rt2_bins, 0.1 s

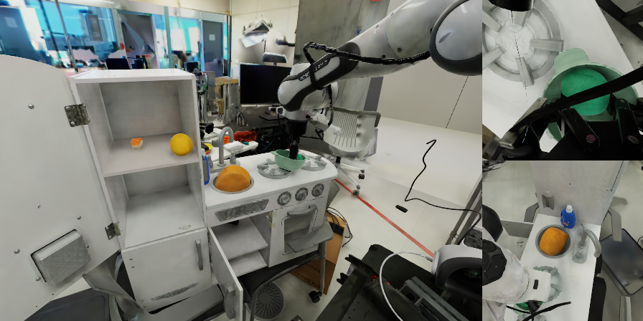R 685 -227 53, 0 0 -100, -58 81 0, 53. Camera 216 425 426, 69 -58 -43, -64 -77 0

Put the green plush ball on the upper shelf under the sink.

0 128 128 131 128 128 128 216
